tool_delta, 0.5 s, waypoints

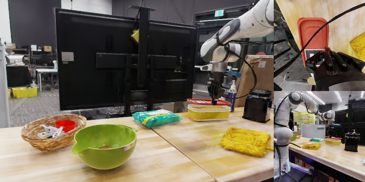R 433 220 968, -1 100 -1, 14 -1 -99, 10. Camera 318, 1 17 99, 100 -3 0

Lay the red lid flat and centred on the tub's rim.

R503512511501502492490
